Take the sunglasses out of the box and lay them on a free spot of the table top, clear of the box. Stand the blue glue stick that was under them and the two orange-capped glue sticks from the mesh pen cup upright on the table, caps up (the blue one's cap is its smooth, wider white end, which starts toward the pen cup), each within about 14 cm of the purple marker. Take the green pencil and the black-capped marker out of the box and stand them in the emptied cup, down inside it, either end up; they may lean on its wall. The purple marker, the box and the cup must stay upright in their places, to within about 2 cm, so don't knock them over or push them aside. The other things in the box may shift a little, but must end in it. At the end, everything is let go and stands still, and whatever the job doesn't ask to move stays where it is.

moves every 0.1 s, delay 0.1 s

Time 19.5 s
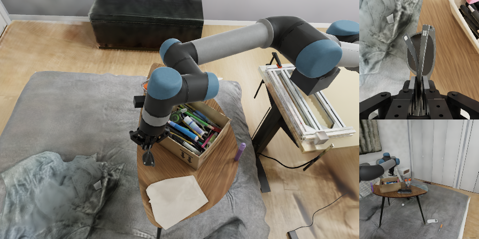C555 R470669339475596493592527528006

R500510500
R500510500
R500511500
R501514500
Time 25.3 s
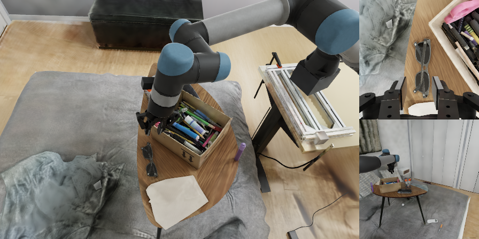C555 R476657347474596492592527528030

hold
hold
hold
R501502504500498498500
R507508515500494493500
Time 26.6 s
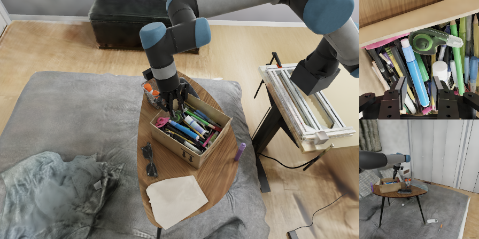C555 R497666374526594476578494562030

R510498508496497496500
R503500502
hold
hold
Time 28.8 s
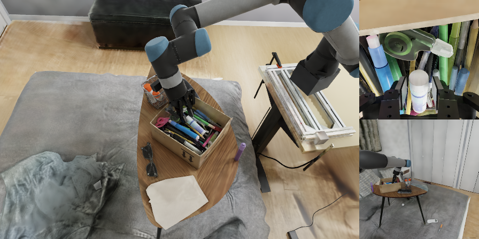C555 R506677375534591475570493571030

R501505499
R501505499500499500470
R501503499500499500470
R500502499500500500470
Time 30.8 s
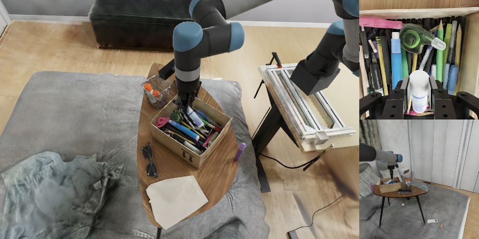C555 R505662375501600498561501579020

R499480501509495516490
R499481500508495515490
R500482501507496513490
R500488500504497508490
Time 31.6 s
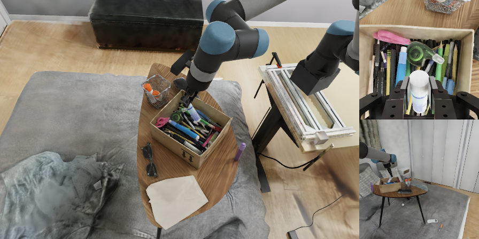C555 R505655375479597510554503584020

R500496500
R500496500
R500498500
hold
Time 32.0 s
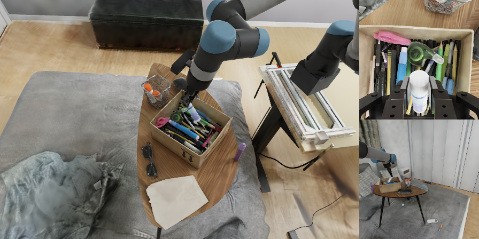C555 R505654375478597510554504584020

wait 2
R508494473
R532482414
R560472362
R550482396
R540489431
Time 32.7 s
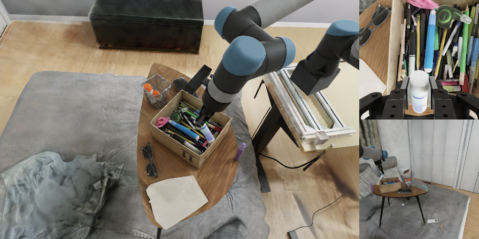C555 R517647345478597509554504584020

R516499476
R512499480
R500505500
R499505500
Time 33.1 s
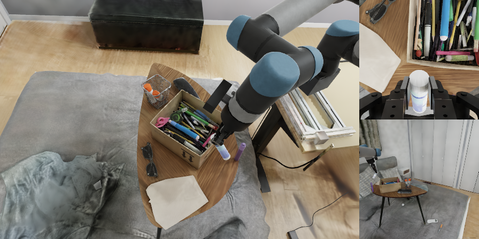C555 R525644333478597509554504584020

R499504500
R500503500
hold
hold
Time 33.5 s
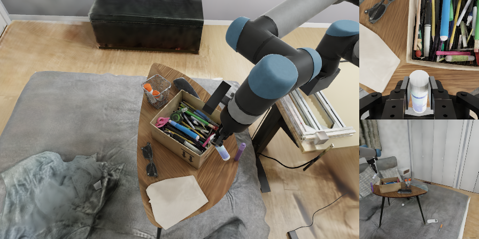C555 R524645333478597510554504584020

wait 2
R500505498502499503490
R501510496504498507490
R502514495505497509490
R503515495505497509490
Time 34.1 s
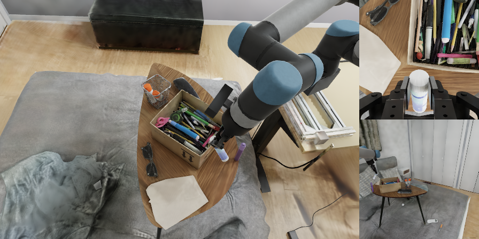C555 R524647332473596512553504585020

R503514495505496509490
R503514495505497509490
R503515495505497509490
R502515495505497508490
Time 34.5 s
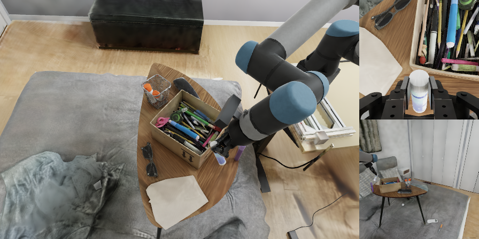C555 R525652331462591517549505587020

R503516495506497509490
R502516495506497509490
R503516495506497509490
R503515495505496508490
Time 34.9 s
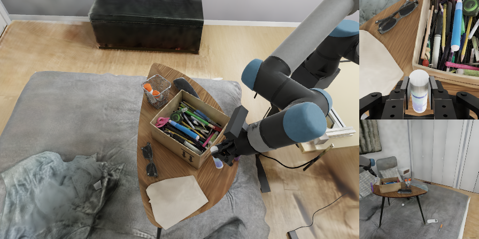C555 R526657329451584521545504589020

R503516495505497508490
R503516495505497509490
R503516495505497509490
R503516495506497509490
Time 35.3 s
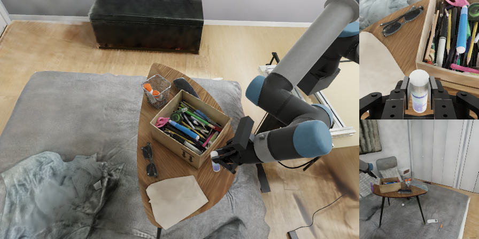C555 R526662327441577524541503591020

R503516495506497508490
R503516495506497508490
R503516495505497508490
R503516495505497509490
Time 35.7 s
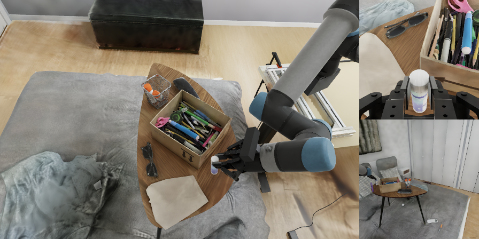C555 R527667325432568527538501593020

R503516496504497508490
R503516497504497506490
R502514498502499503490
R501512499
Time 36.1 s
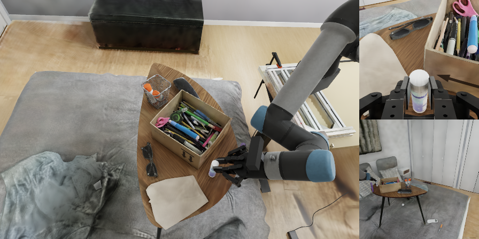C555 R527672324425561527535500594020

R501509500
R500508500
R501505500
R501503500
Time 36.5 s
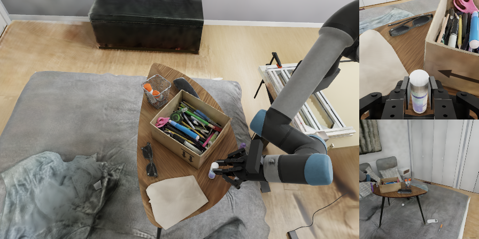C555 R528675324425560528535500594020

R501502500500500499516
R500502500500500499516
R500502500500500499516
R500501500500500500510
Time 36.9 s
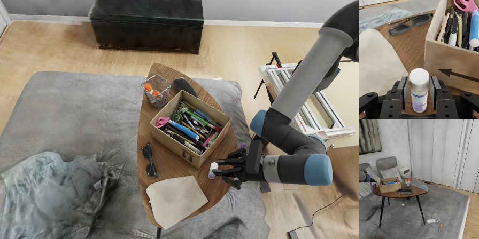C555 R528675323425560528535500594031

hold
hold
R503496499
R505491499
R506486498
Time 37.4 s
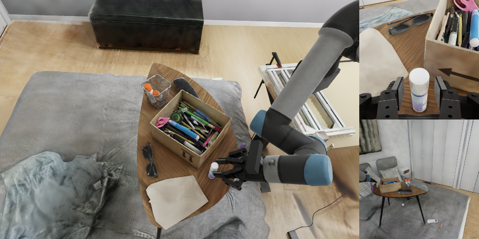C555 R528675323425560528535500594036

R506484498
R506483498499498498500
R505482499498497497500
R502482501496495492500
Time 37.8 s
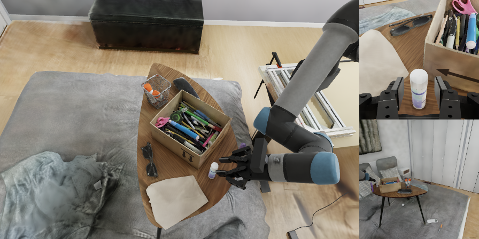C555 R530671323426562527534500594036

R499482503495494489500
R498482504494492486500
R497482504494492486500
R498484504494493487524
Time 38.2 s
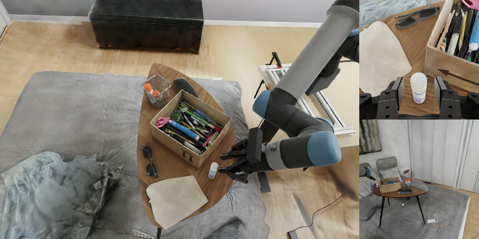C555 R530667323434573517526501597036

R498485504495494489524
R498488503497496494524
R499492502499498498511
R499495501
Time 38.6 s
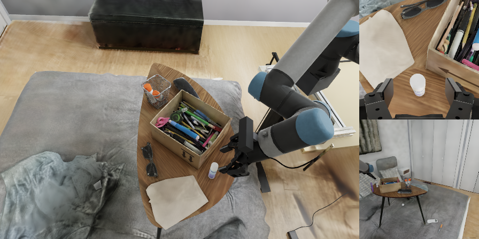C555 R530664324443582509519503598060

R499495500
R499495500
R499495500
R500496500
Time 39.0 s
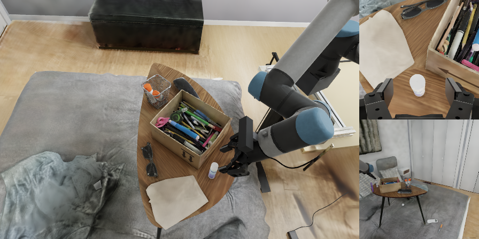C555 R530663324443581509519503598060

R500497500
R500498500
hold
hold
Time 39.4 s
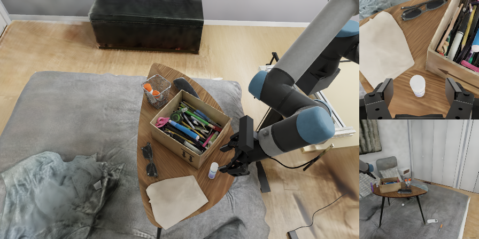C555 R530662324442581509519503598060

R493500505500500499500
R476501521501499496500
R453501543501498491500
R432502568501496488500
R419499588499495485500
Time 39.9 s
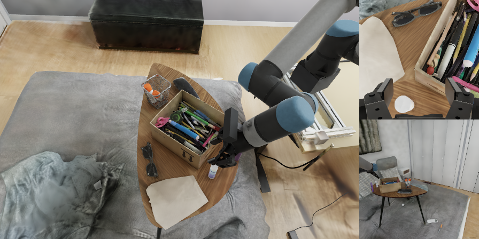C555 R519663334448585509518501598060

R415497605497494485500
R418492616494494486500
R427490621493493488500
R439487617491493491500
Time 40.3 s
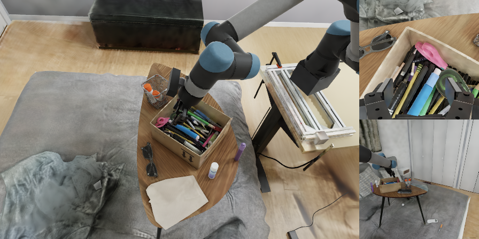C555 R490662372464593502511502599060

R452486606491494494500
R466488585492496497500
R479491555495498498500
R491495524
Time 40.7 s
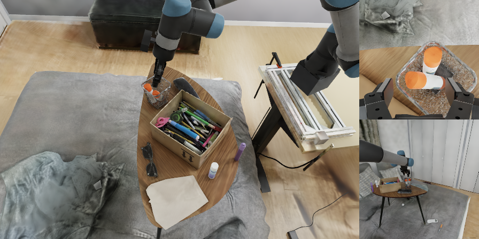C555 R474658407471595490505511599060

R497498505
hold
hold
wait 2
R498506499500499500471
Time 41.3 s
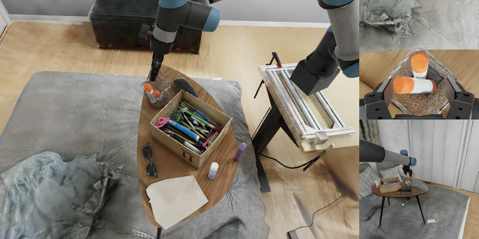C555 R472656411471595489504513599060

R497512499500499499471
R496516498500498499471
R496516498500499499486
R496516498
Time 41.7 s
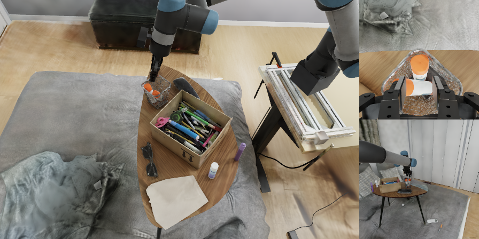C555 R471660411472595489503513599031

R496516498500499499500
R496517498
R496517497500498499500
R496517498
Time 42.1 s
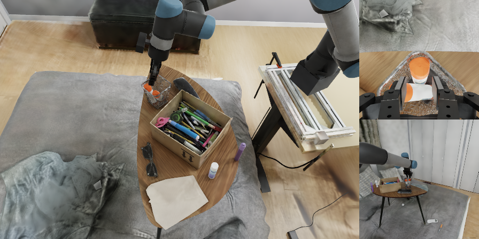C555 R470665410473596489502513599031

R496516498
R497513498
R497511499
R497509499
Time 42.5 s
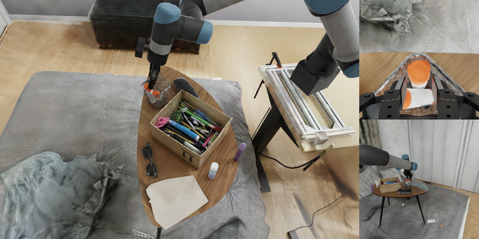C555 R469669410473596488501512599031

R497509499
R498506499
R499504499
R500502499
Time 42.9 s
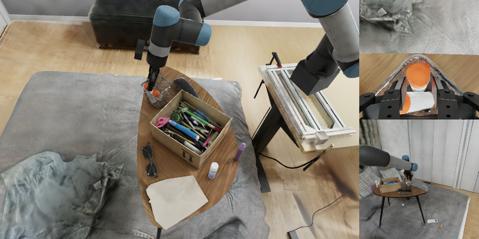C555 R468671410473596488501512599031

R500503499
R500502500500499500469
R500502500500499500469
R500501500500500500470
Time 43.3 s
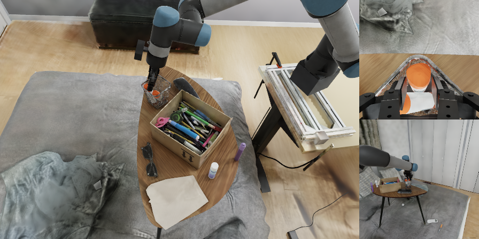C555 R468671410473596488501512599028

R501501500500500500474
R501496500503500504474
R502492500507499507474
R502486500509499510490
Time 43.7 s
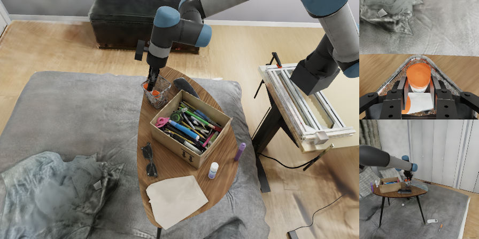C555 R468671410471595490500511599026

R501484500509498510490
R500482500507498509490
R500481499505499507490
R500481500503500504490
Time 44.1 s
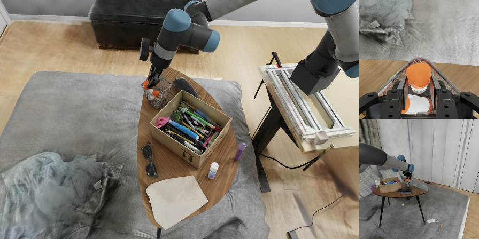C555 R468667410461592499498501600026

R500480500502500503490
R499481500
R498479499
R498479499
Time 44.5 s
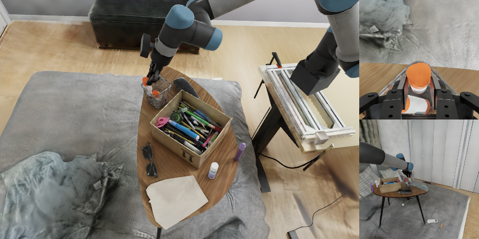C555 R468662409458591501498498600026

R498478500
R498477500
R497477500
R497477500
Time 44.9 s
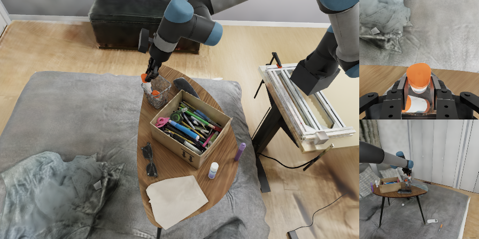C555 R467657409458591501497498600026

R498477500500499501490
R498477500499497501490
R499477500499495502490
R499478500499493503490
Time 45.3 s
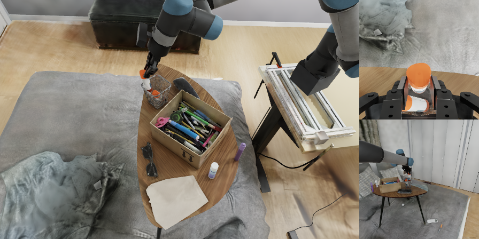C555 R466651409458591499495499600026

R499477501499492503490
R499478501499492503490
R500479501499492503490
R500479501499492503490
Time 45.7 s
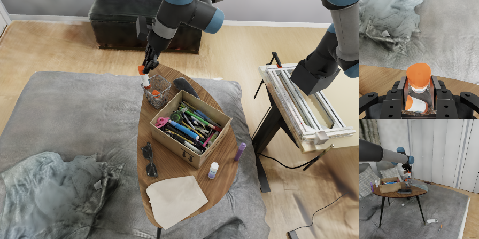C555 R466645409456590494486500599026

R500480502499491503490
R500485502500495502490
R500490502
R501494501
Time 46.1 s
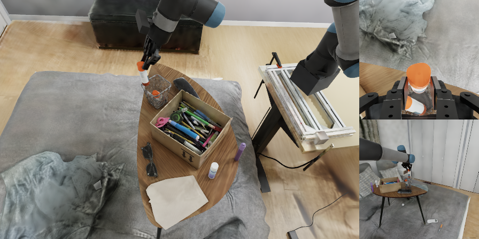C555 R466641409455589489477500597026

R501494501
R500494501
R500496501
hold
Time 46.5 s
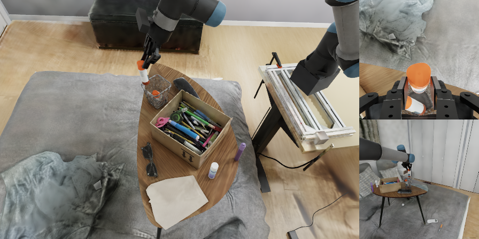C555 R466640409454588490477500597026

hold
hold
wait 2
R511500479500498500490
R542501427499492502490
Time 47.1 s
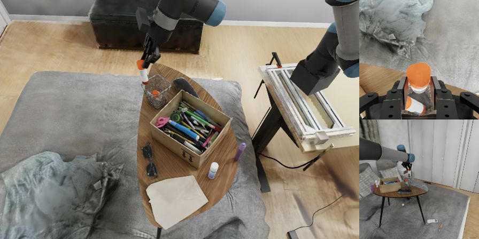C555 R466640408454588490477500597026

R588501365499485503490
R574501393499488503490
R598501385499486503490
R620503385498484504490
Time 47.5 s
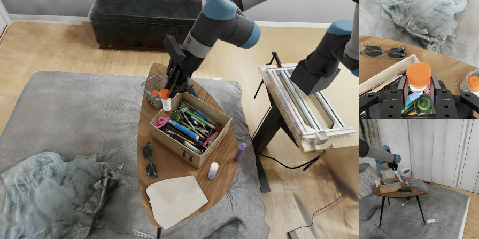C555 R490640373453587482464500593026

R609502397498486503490
R595501427498489503490
R566502456499493502490
R557503463499493502490
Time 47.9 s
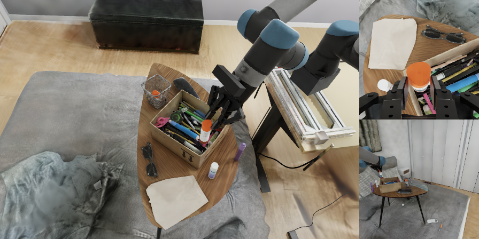C555 R526641341454584473450500586026

R515500490
hold
hold
hold
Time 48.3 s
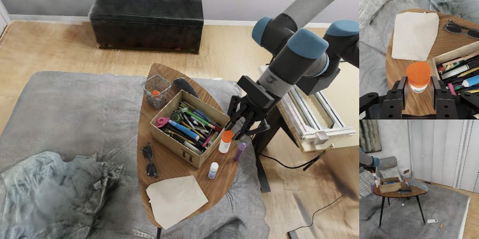C555 R535641335454584471446500584026

R500506499
R500512499
R500517499
R501519500
R501520500
R501521500
